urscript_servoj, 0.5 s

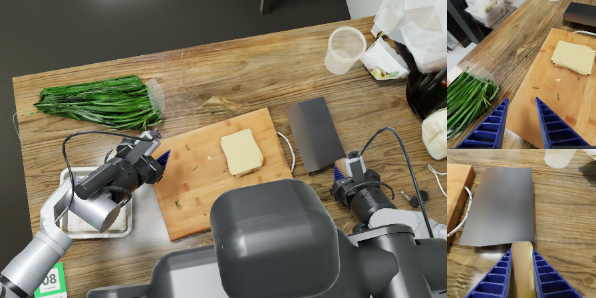R joints 4 -71 60 -117 48 41 16, 256 -309 33, 75 9 -66, 15 -99 4, 31. L joints -15 63 -37 -116 54 28 103, 376 133 126, 49 -59 -64, -81 -58 -9, 42. Camera 41 47 1444, 22 -4 -97, -20 -98 0
servoj([0.0722, -1.2467, 1.0429, -2.0461, 0.8309, 0.7142, 0.2846]) # right
rq_move(180) # right
servoj([-0.2532, 1.0971, -0.6482, -2.0278, 0.9407, 0.4973, 1.7928]) # left
rq_move(150) # left

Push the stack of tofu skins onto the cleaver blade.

servoj([-0.0220, -1.1291, 1.0797, -2.0048, 0.7466, 0.7577, 0.1625]) # right
rq_move(255) # right
servoj([-0.4924, 0.9469, -0.8272, -1.9097, 1.0022, 0.7031, 1.9205]) # left
rq_move(203) # left
